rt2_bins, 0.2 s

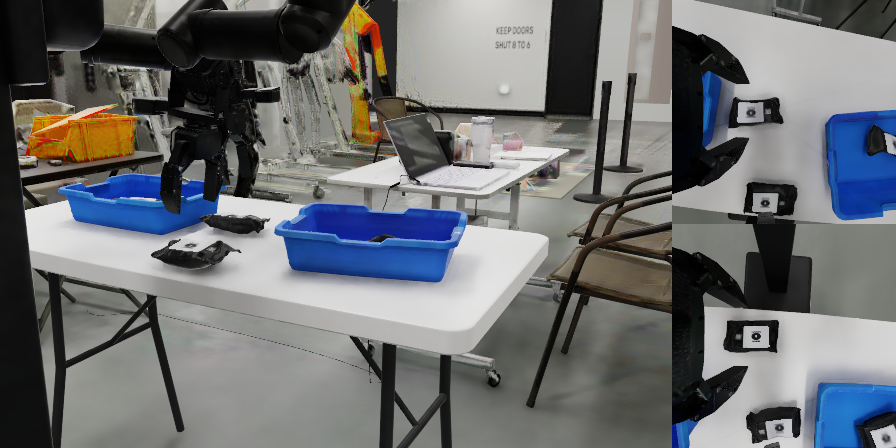R 250 -26 94, -1 14 -99, 100 8 0, 102. L 483 45 100, 3 -14 -99, -99 -16 0, 96. Camera -666 -821 382, 85 46 -25, 48 -88 0

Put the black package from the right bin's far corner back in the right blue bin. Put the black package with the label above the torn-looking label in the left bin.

0 128 128 127 128 128 128 3 128 128 127 128 128 128 17
